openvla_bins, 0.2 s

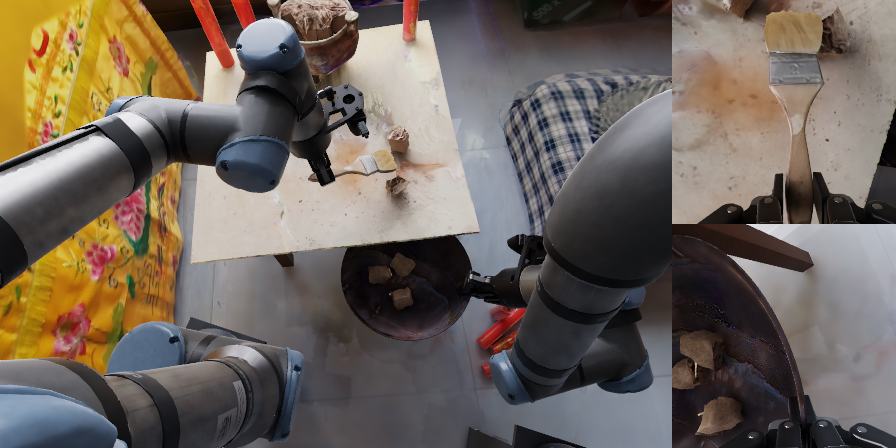R 275 143 823, -43 20 88, 84 45 31, 6. L -21 -95 731, 19 36 91, 35 84 -40, 25. Camera 740, -10 -39 -91

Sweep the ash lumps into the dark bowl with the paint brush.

128 129 128 128 128 128 1 128 127 128 128 128 128 0
